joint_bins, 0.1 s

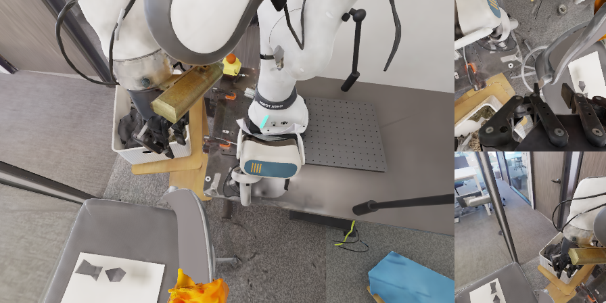R joints 26 -36 18 -156 33 122 41, 219 309 507, -14 30 -94, 33 92 24, 40. Camera 72 482 935, 7 -39 -92, -99 -17 0

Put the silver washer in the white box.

128 130 124 129 122 126 114 105
